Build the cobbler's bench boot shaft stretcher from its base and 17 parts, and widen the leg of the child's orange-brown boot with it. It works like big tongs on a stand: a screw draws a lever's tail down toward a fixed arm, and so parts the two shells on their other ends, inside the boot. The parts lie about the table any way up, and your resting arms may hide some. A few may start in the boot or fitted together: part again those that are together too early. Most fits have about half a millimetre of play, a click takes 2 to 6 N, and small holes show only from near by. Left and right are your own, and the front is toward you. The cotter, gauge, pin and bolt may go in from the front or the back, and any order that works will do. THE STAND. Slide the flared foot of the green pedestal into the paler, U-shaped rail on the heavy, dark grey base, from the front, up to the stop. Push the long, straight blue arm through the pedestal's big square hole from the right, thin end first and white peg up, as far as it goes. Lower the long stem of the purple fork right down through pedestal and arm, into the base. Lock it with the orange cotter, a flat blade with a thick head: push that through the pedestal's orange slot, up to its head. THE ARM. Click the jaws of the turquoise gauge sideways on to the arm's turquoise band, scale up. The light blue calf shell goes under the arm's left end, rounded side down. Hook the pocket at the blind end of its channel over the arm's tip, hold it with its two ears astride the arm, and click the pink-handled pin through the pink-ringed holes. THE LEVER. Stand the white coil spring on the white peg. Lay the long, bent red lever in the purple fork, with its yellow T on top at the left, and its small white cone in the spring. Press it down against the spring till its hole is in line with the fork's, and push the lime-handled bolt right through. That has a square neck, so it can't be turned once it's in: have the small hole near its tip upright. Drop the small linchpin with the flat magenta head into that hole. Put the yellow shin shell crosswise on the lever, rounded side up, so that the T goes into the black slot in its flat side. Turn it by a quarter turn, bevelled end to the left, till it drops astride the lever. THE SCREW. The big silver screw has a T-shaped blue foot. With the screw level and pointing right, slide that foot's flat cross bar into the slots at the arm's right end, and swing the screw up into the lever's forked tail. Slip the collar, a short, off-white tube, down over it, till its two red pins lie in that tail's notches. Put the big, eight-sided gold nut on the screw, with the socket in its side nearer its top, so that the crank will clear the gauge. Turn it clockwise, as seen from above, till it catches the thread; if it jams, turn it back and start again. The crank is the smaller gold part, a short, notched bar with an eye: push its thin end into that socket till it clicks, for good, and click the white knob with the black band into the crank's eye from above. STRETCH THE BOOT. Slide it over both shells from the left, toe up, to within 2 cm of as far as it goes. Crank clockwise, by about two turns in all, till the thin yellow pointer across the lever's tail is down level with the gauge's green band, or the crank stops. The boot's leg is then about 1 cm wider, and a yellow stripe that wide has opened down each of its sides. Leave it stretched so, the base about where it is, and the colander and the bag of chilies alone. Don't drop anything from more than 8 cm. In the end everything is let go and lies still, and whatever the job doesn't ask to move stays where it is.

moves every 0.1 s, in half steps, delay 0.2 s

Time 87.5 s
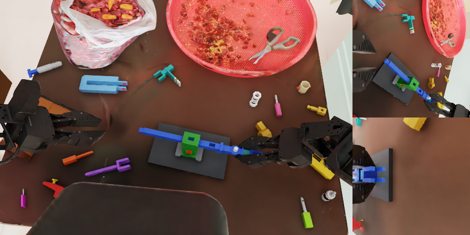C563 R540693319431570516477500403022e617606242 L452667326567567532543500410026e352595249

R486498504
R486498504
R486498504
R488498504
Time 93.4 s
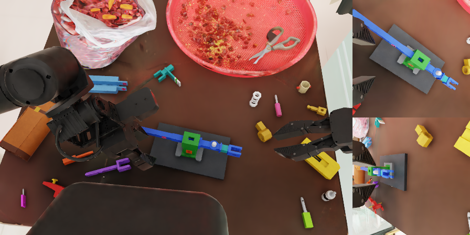C563 R559670316425566508486496401032e618598233 L481679316530594514535502406057e386618300

R525488494503506493500 L504534499492504524500
R506496497 L500540498491504530500
L480538499489506532500
L456530505489506534500e556446524
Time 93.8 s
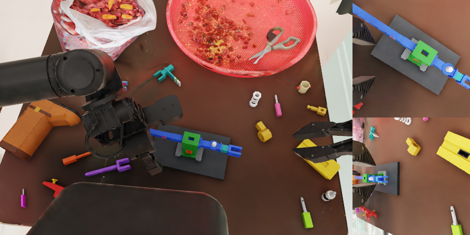C563 R568667315432571516478500403032e618592226 L483686315516598508532502405057e397613308

L439514510492504530500e531440515
L433502513496502523500
L439500512495502519500
L462500506496502513500
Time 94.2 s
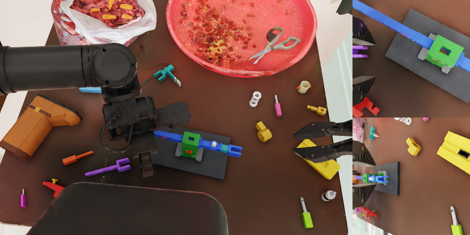C563 R568667315431571516478500402032e618592226 L474692314492600499527501404057e409604313

L478510503497500507500e504476501
L480520501499500504500e502478500
L480518501
L486516498499502504500
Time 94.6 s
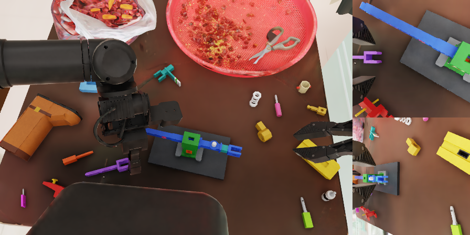C563 R568667315432571516478500402032e618592226 L466694316484599496527500404057e410600313

L488514498e506486501
L491512497e508476501
L490506502501502504500
L490508502
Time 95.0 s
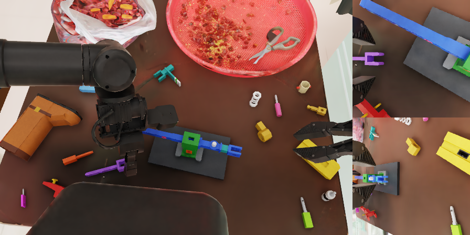C563 R568667315432571516478500402032e618592226 L463697315482598496526500404057e410599313

L492510501
L494508499e508476501
L496504499e510472500
L494498503
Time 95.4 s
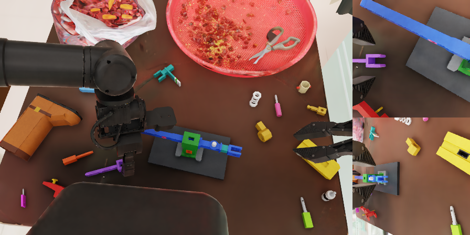C563 R568667315432571516478500402032e618592226 L462699315481598496526501403057e410597313

hold
hold
hold
hold
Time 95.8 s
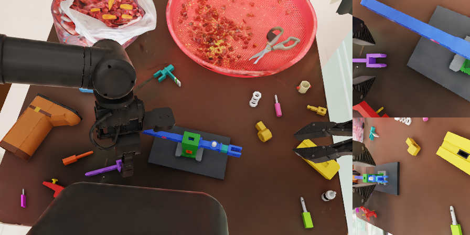C563 R568667315432571516478500402032e618592226 L461699315481598496526501403057e411594313

L500512498498500502500
L498524498
L496528499
L496516499e506488501
L496512499e508480501
L494512503
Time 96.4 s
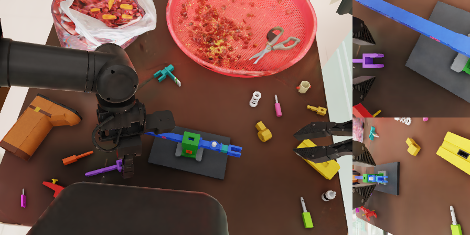C563 R568667315432571516478500402032e618592226 L461703315480598495526500403057e412596313

L496514499
L497514496
L498514498
L498514498e506492501
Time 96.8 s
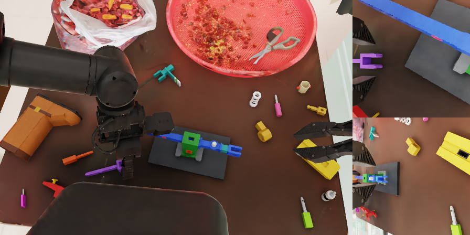C563 R568667315432571516478500402032e618592226 L460705315480598495526501403057e413594313

L498510498e506486501
L496502501
hold
hold
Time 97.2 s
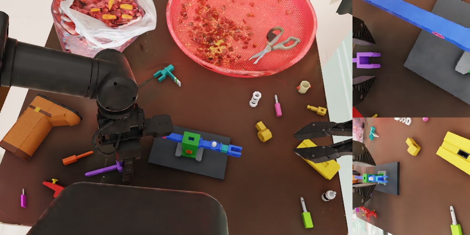C563 R568667315432571516478500402032e618592226 L460707315480598495526500403057e414594314

hold
L500500500500500500460
L500500500500500500460
L500500500500500500468
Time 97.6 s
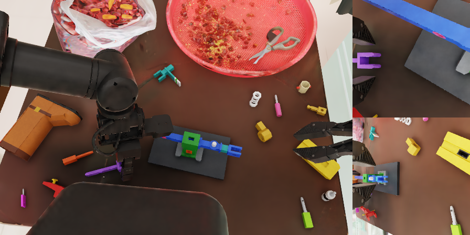C563 R568667315432571516478500402032e618592226 L459707315480598495526501403057e414593314

L500500500500500500486
L500500500500500500489
L500500500500500500489
L500500500500500500489
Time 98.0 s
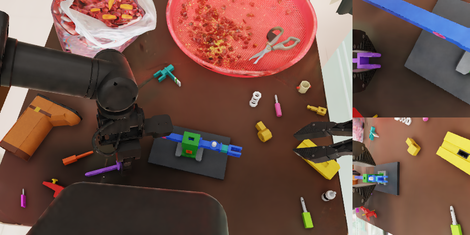C563 R568667315432571516478500402032e618592226 L459707315480598495526501403028e413593313

hold
L506458501499502494490
L513418504500504490490
L527420514503504477490
L536440512501508467490
L540454510501508465490
L544458509502508463490
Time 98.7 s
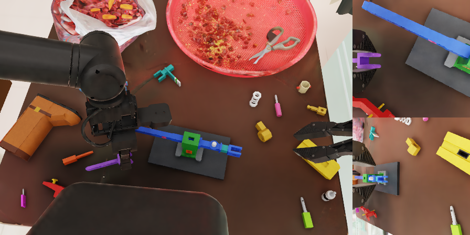C563 R568667315432571516478500402032e618592226 L463695316491599495522497403028e406588311

L542462508500508464490
L539462504499508466490e441506471
L539460506501508465490
L536460511501508465490
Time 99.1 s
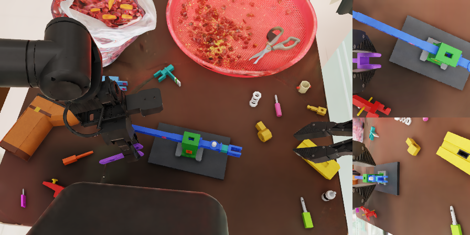C563 R568667315432571516478500402032e618592226 L472686318516599495515493401028e391589305

L536460511501508465490
L538462508501508465490
L537462506501508465490
L536464509501508465490
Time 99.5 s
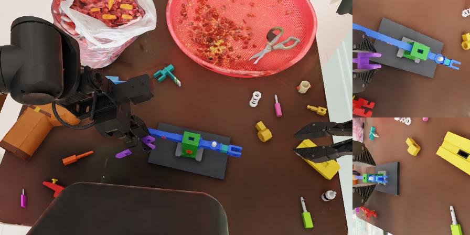C563 R568667315432571516478500402032e618592226 L480678320541591494506491401028e381591299

L536464509499508466490
L534464511499506468490
L533464515501506467490e483540484
L533464515501506465490e488544488
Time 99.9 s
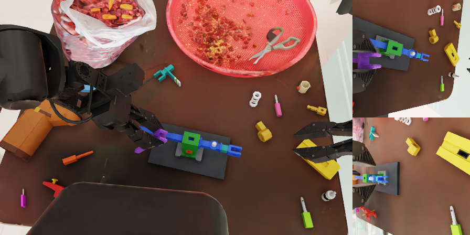C563 R568667315432571516478500402032e618592226 L489670321562578490496491401028e375596295

L534464513499506466490
L534464513499506466490
L535466515499506466490
L535468515499506468490
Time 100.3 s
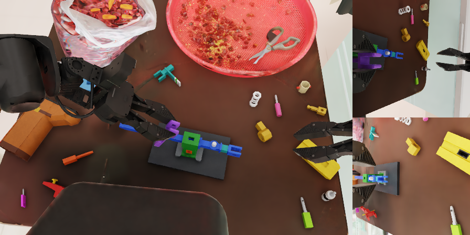C563 R568667315432571516478500402032e618592226 L496661323579560486487493401028e374603293

L535466515501508467490
L535464515501508465490
L522488513499504478490
L511510508498500490490
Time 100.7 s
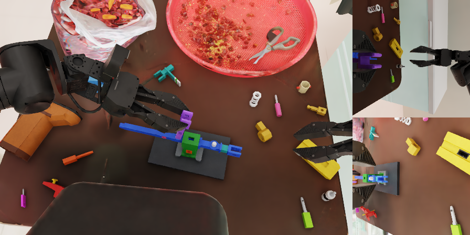C563 R568667315432571516478500402032e618592226 L504653325590538480480498402028e376609294

L507512507501500492490e508530501
L507512505501502492490e510530500
L507510507499500492490
L507510507499500494490
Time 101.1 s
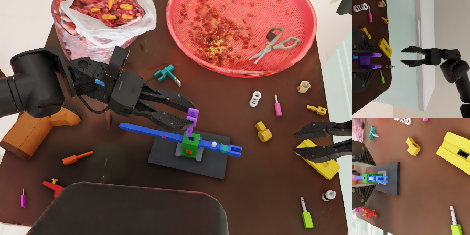C563 R568667315432571516478500402032e618592226 L507653326593530478477500403028e379615296

L503506506
L501502504
hold
hold
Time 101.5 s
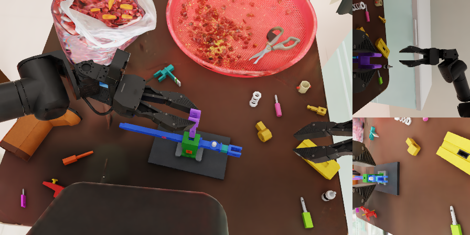C563 R568667315432571516478500402032e618592226 L508655326594526477477500403028e381618296

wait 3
L498506500
L498512500
L500516500
L500516498
L498514498
